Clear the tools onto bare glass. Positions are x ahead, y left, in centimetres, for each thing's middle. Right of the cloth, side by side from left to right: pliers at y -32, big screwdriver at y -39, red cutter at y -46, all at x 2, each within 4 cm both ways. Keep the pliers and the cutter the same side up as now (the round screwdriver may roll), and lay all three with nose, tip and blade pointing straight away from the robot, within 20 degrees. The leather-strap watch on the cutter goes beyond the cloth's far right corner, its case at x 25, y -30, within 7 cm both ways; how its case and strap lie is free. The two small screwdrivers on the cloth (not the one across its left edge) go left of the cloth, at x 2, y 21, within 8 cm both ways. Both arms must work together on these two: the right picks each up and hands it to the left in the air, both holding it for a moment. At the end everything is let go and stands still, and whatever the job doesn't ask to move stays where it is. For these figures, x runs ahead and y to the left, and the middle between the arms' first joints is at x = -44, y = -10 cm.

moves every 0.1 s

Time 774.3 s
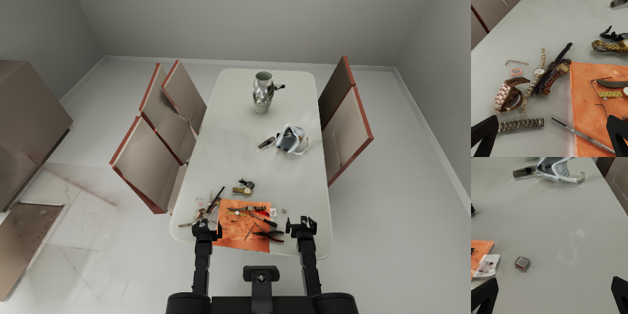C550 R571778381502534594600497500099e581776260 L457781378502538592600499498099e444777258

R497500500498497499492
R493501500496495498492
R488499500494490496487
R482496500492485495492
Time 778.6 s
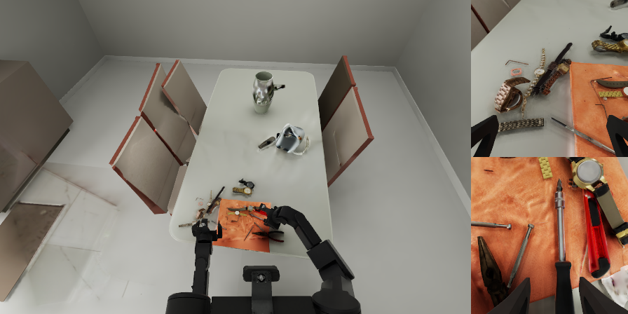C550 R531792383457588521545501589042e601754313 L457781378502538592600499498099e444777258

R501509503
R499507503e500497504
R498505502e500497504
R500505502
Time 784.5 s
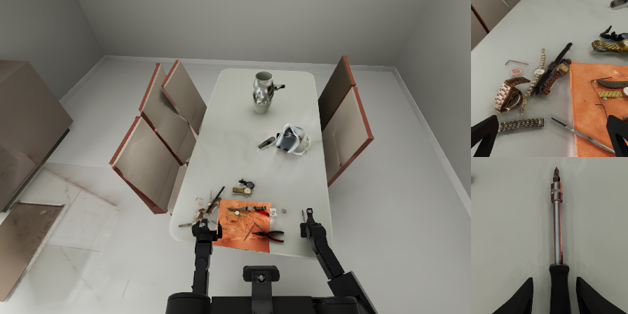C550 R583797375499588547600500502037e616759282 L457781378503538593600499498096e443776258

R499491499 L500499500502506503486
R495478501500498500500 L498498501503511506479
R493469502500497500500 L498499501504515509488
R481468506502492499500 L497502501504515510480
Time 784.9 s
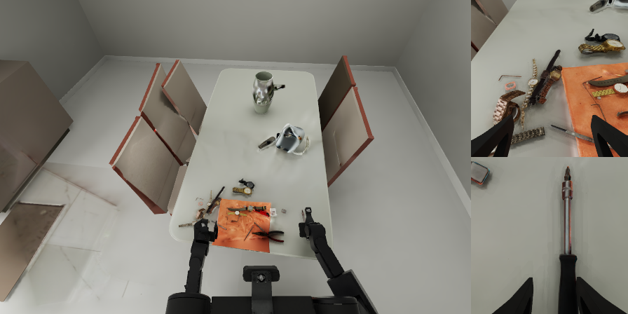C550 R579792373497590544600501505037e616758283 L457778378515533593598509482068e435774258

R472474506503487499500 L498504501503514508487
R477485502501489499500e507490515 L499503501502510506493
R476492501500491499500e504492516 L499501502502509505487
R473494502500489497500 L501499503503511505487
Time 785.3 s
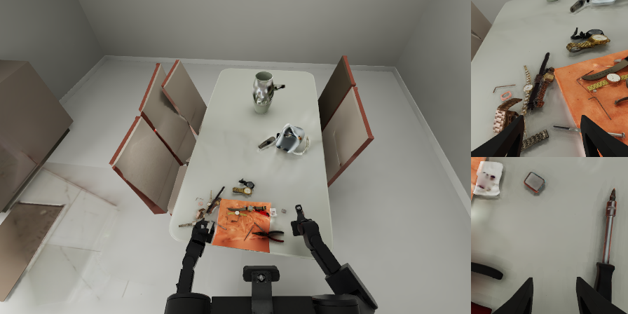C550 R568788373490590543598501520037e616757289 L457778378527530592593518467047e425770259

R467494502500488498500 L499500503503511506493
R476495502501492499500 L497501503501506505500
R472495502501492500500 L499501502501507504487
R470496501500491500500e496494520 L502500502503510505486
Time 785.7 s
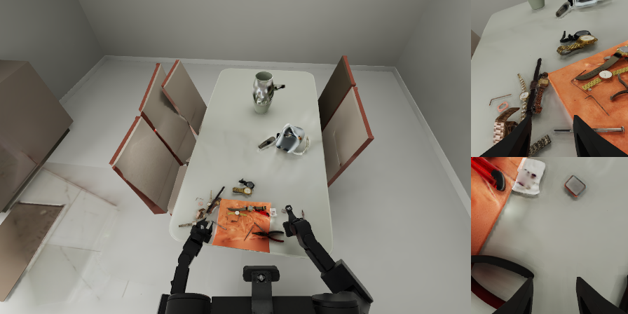C550 R557787373486590540595500532037e613757294 L458777378536528589587525457033e418767262

R462495503500489500500e493493526 L497500503503511507492
R475496503500491499500 L495501504501507505500
R476498502500492499500 L497501503502507505500
R471501501499491499500 L501501502503509505500
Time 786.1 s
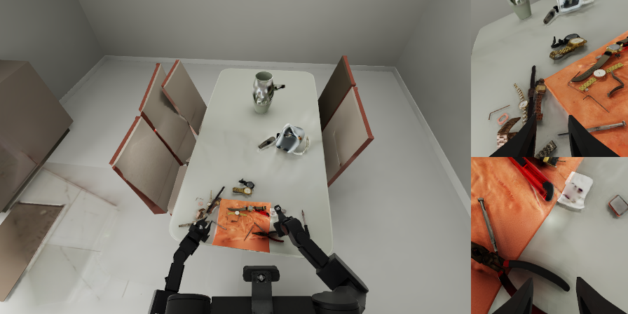C550 R545786372481591538589500545037e610756301 L458776379545527585579532448029e412763265

R463500502499489500500 L498502502503510508500
R476499503500493500500e493492521 L495502503501506506500
R479503504499493499500e495490522 L496501503501507505500
R479507505499491497500 L500501502502510505500
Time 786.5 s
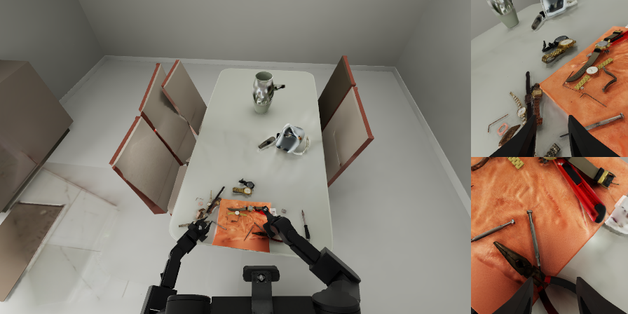C550 R532786372476591534582501557037e605755309 L458776379554527580570539440029e406760268

R478508507499492498500 L497501503503509507500
R478506504499493499500 L495501503502506505500
R483506504499494499500e493492517 L498502502502508505500
R489506505499495499500e497489517 L499502502502509506500
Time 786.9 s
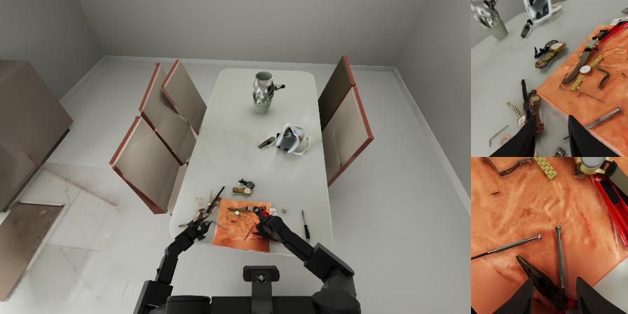C550 R522789372473591530576501565037e601754314 L458776379561527574560546434029e402756272

R494506507499496498500 L495501504502507506500
R496506506499497499500 L495501503502506505500
R496504504 L498503501500504504500
R498503503 L497502502502509506500
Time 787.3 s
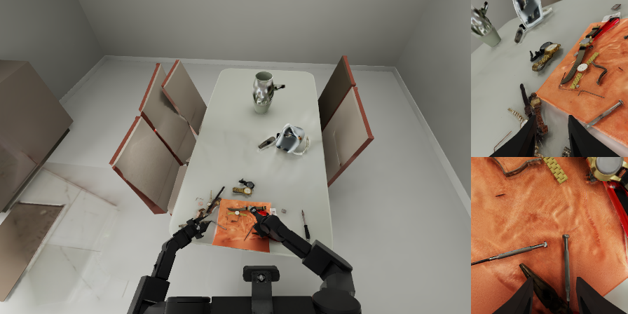C550 R520791373472592528573501568037e599752317 L458775379567528569550551430029e399752276

R501503504e502492508 L498499502505515509500
R502502504e504490509 L493498505505515511500
R506501505 L493498504505515511500
R509501505 L496501503504516510500
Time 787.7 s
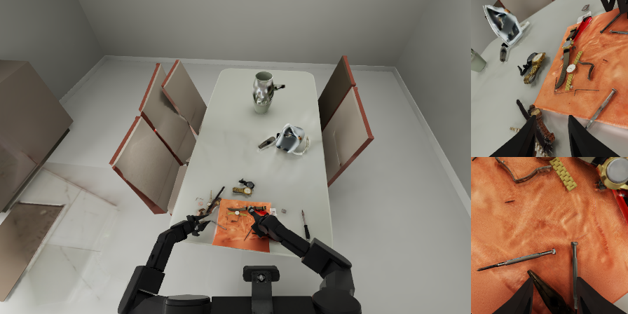C550 R517791373471591528572502569037e599751319 L458774380577533555526562426029e393744283

R510502504 L496501503504516510500
R510502504 L494500504505515510500
R510502504 L494500503505515510500
R508501504e506491506 L494501503503513509500
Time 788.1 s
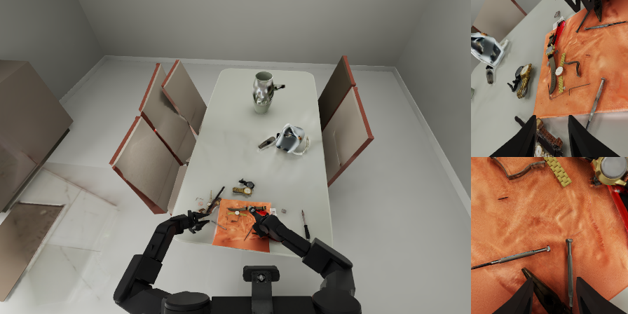C550 R519791374472592528573502568037e600750319 L457773380584539538500570428029e391737292

R504500503e505491507 L496501503503511508500
R502499502 L495501503502506505500
L496502501
L496503501
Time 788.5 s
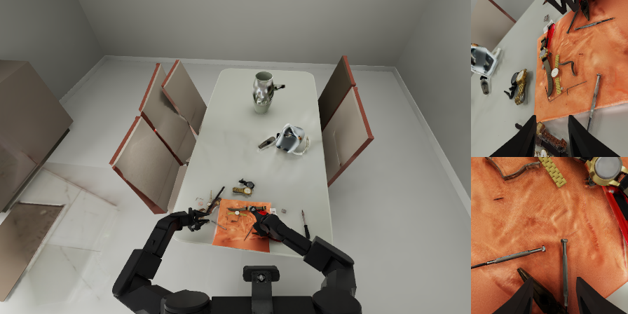C550 R520791375472592528573501569037e601748321 L457773380585542533491571430029e390734296

L496502501
L496502501
L496502501
L497501501
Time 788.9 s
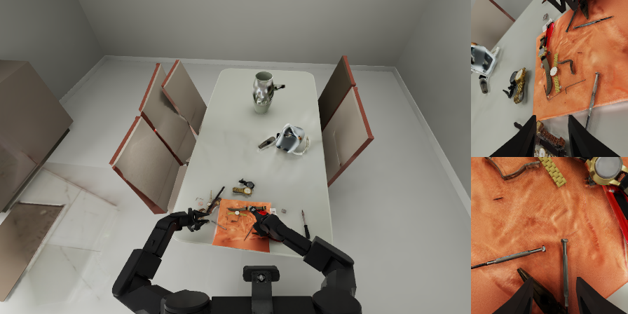C550 R520791374472592528573501568037e601748321 L457773380584543533491571430029e390734296

L498500501
hold
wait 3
R504503502500501500492
R508506504500502500492
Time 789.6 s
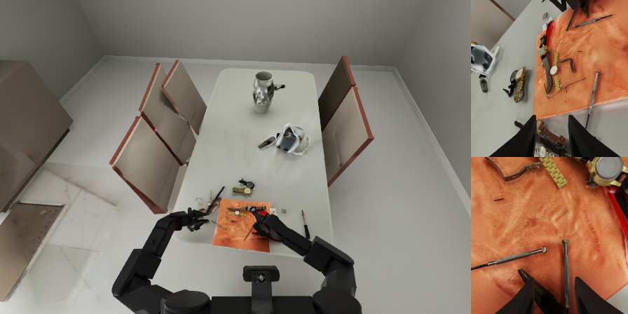C550 R520791375472591529573501568032e601748321 L456773380584543533491571430029e390734296

R509511505500503499490
R509514505500504499495
R504513502499503499500
R502511501
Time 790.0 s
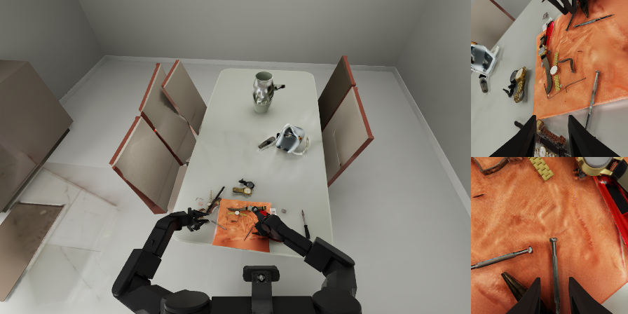C550 R522795376473592530576501565024e601748320 L456773380584543533491571430029e390734296

R500508502
R499507501
R498507500
R497507500
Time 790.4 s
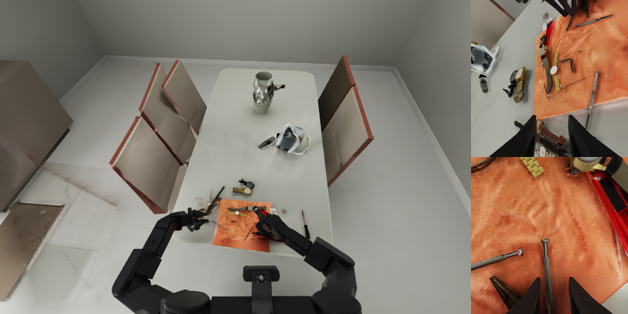C550 R523796377474592530576500565024e601748320 L456773380584543533491571430029e390734296

R497506499500499500476
R496504498500499500476
R496503497500500500490
R496503497
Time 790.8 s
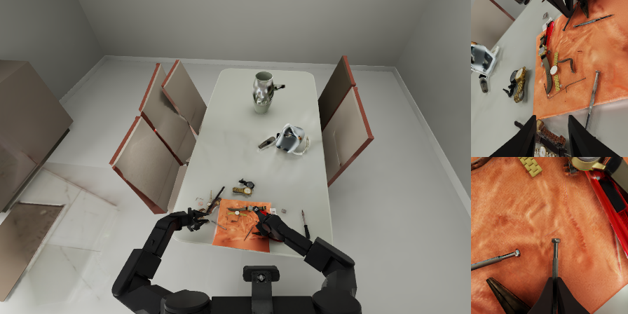C550 R524797378474592530576500565004e601749320 L456773380584543533491571430029e390734296

R495503497
R495503496
R495498496 L502500500
R496492497 L504500499
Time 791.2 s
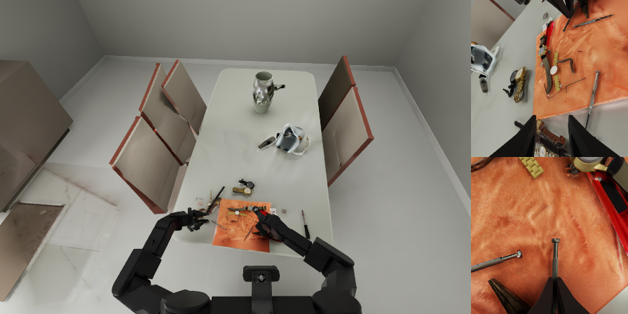C550 R523797377475592530576500565004e601749320 L456773380584543533491571430029e390734296

R496478498499498500497 L511501498
R495465500 L518501497
R487459505503492502497 L525500495
R482459509504486503497e502476523 L532499493500502498500
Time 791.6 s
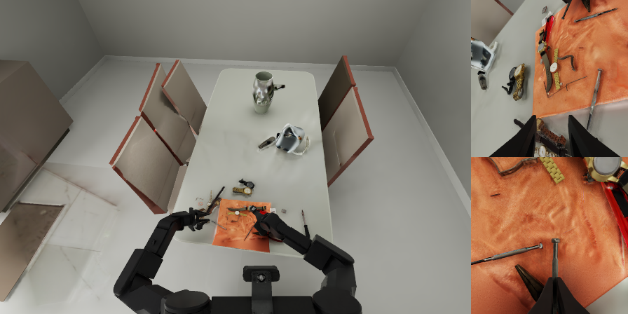C550 R520789375473593525571502571004e600746323 L459774381582546535491571430029e391735296

R477470509503483502497e496475526 L533498492500502497500
R473480507503481500497 L532499491500502497500
R471488505501482500497 L531500490499502497500
R466491506501481500497 L531499490499502497500
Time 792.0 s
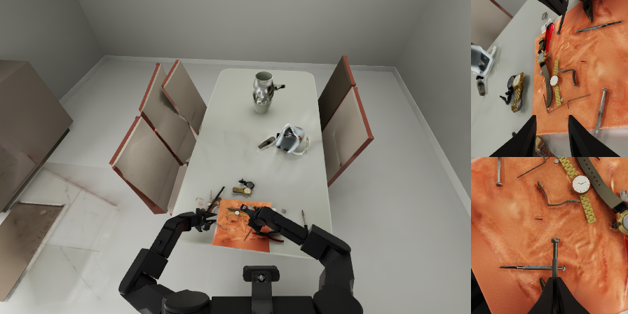C550 R509783375465592518548501588004e597739331 L467775381582546535490571430029e394738297

R480492507501489500497 L523498492500502497500
R484492509501492499497 L521499492500502497500
R484493506500489499497 L519501492
R480491507501489500497e485481519 L522500492499502497500
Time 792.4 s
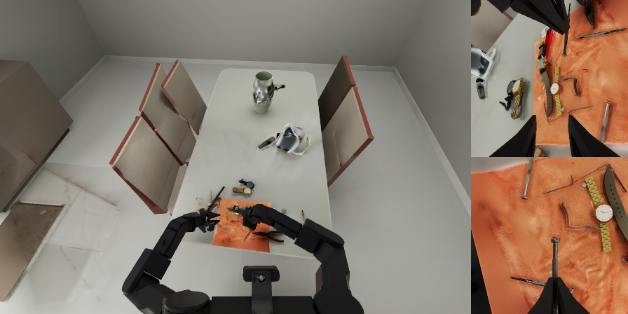C550 R501781375463592512533502594004e591736337 L472775380582545535490571431029e396740298

R485490508502494501497e490484514 L519499492499502497500
R492494506502494499497 L516499493
R492495505501493500497 L515500492
R489494505500494500497 L517500492499502497500
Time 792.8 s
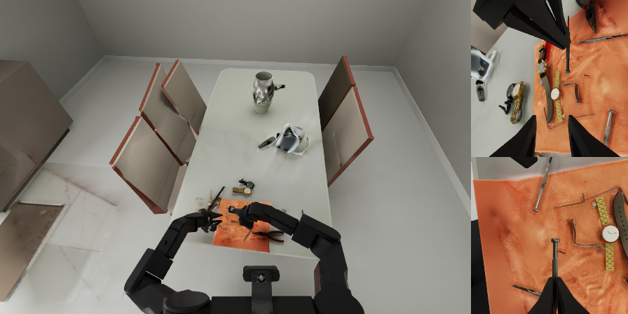C550 R497781375462592508523501597004e588732340 L474775380582545535491571431029e397741299

R490491507501495500497 L517500492499502497500
R492492506501495500497 L515500492
R494494505501496500497 L514500491
R493494505501496500497 L514500491
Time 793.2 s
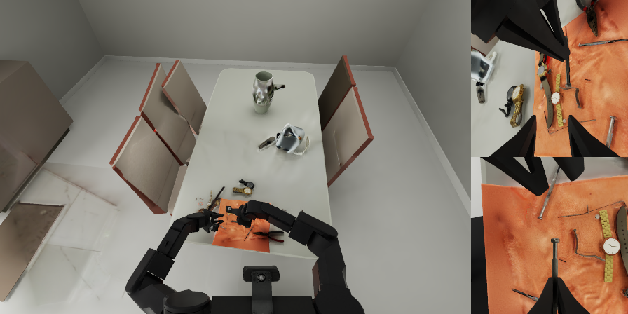C550 R494780376461592506517501599004e585730342 L476775380582545535491572431029e398742299

R492493505501494500497 L515500491
R494493506501496501497 L514500492
R497493506 L512500492
R500495505 L510501492
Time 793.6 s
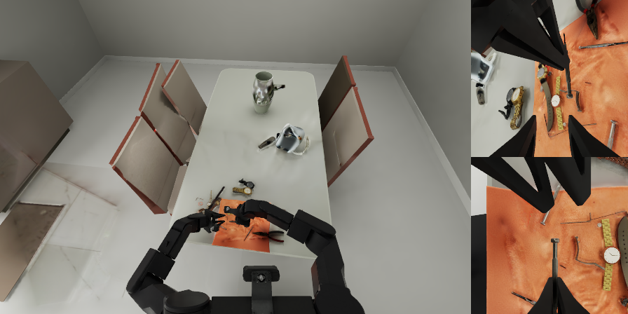C550 R492779376461592504512501599004e583729343 L477775380582545535491572431029e398743299

R500495504 L510501492
R500495504 L510501492
R500495504 L508500495
R500495504 L504499498
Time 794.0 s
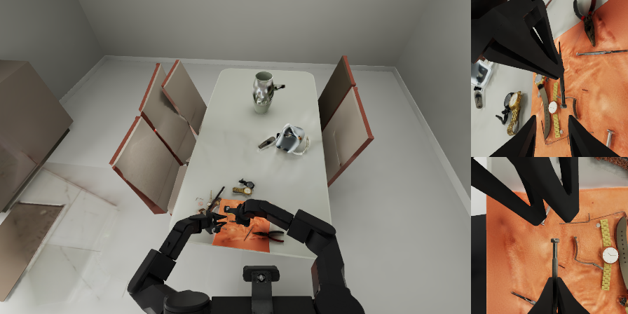C550 R492779376461592504512501599004e583729344 L479775378584544534491571430029e399744299

R500497503
hold
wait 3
L505503500
L510506501
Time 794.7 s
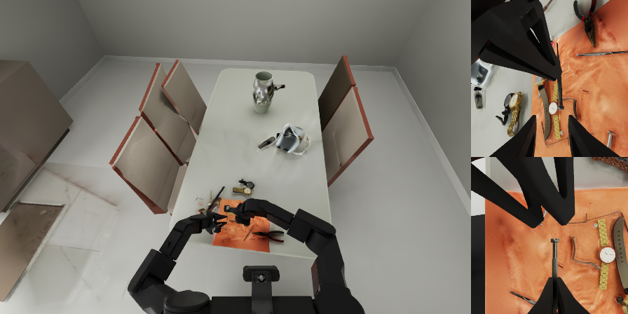C550 R492778377461592505512500599004e583728344 L480775378584543533491571430029e399744299

L512508501
L510508502
L505508503
L502509504
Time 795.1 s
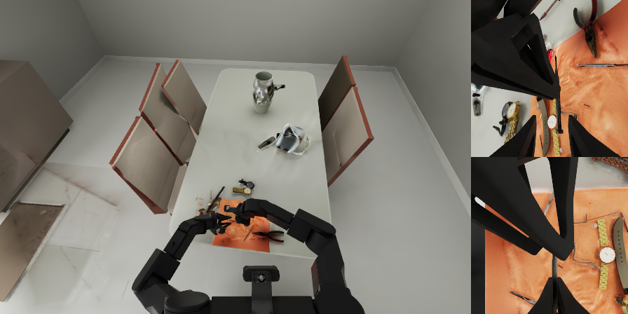C550 R492778377461592505512500599004e583728344 L485776377585542532491571430029e402746300

L502509504
L502509504
L502508504
L500508504
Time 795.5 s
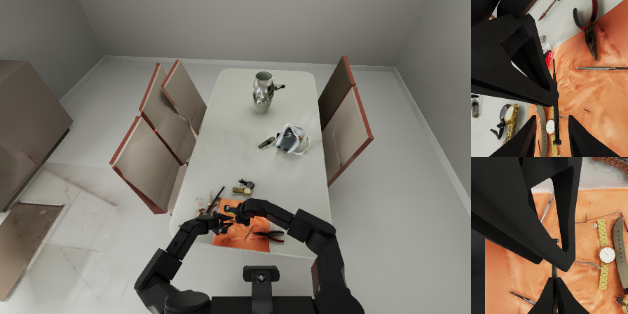C550 R492778377461592505512500599004e583728344 L488777377585542532491571430029e404747301

L498507504
L497506504
L496505504
L496505504500499502471
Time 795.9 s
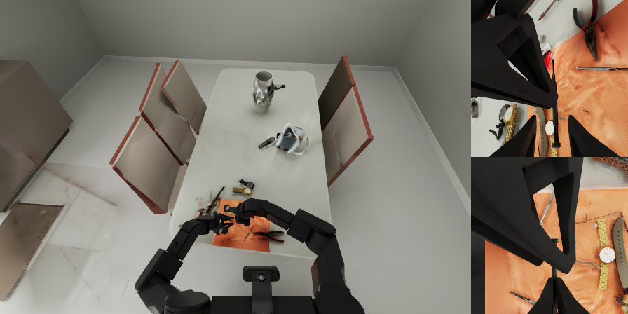C550 R492778377461592505512500599004e583728344 L488778377585542532491571430022e404747301

L496505504500499502471
L496505504500498502484
L496502504
R499500498 L496502503
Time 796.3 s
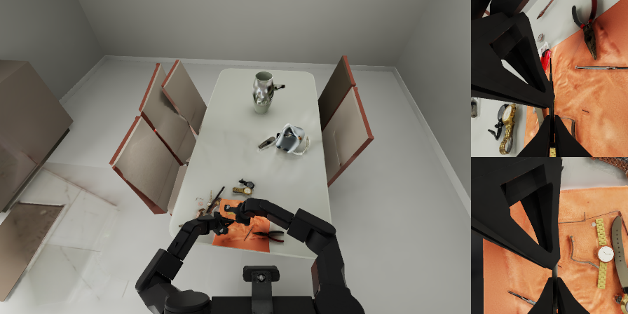C550 R493778377461592505513500599004e583728344 L488779378584543532491571430004e404748301

R499500498 L496502503
R499500498 L496502502
L496502502
R499500498 L497502502
L497502502
L497502502
L497502502
L497502502
L497502502
R499499499500500500524 L497502502
R499498499500500500524 L497502502
R499499500500500500519 L494501501498500500497
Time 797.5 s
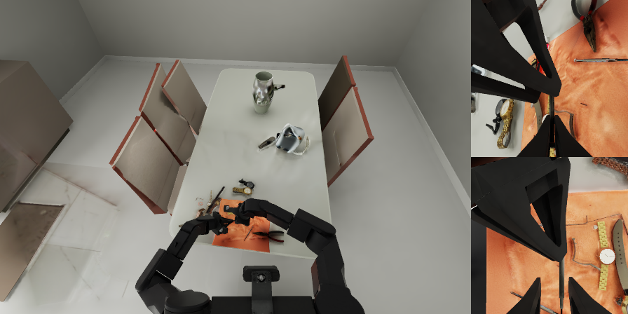C550 R492778376460592505512500599024e583728344 L487780379583544534491570430004e404748301

R502502502 L495495497497501499497
R503502503500503499500 L479497497491499501497
R503502502500504499500 L466497498487497502497
R502502501500503500500 L467495505491497503497
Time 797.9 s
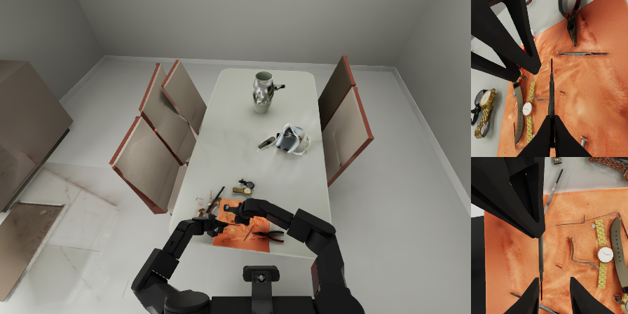C550 R492778377461592506514500599026e583728344 L479783375581552527490558419004e401745300

R502501498500506500505 L468493506493497502497
R503501497500510500505 L470494501491498500497
R503500496501510501500 L463498500489497501497
R504500497501507501500 L470496503493497501497
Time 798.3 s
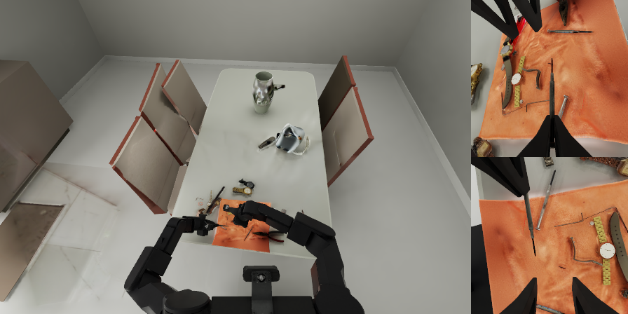C550 R491778376461591510525500597030e583731342 L466785375579558522491545411004e396739300

R507501498501508500505 L472496504494498501497
R510501500501512499505e509504495 L472498500491499500497
R510501497501513500500e509505494 L464501501489498501497
R508501496501508500500 L471502500492498502497
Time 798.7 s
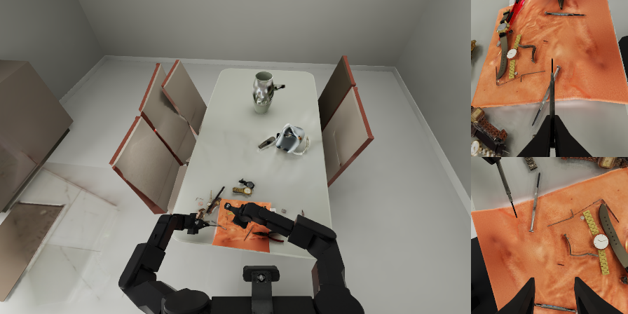C550 R492776376462591517540499592034e584733341 L454785375578561516493534406004e393734302

R507504494500507500505 L473505499492498502497
R508505496500510499505 L473507497490499501497
R508504496501511499500 L464510499489498503497
R506502496501508500500 L470505500492498503497
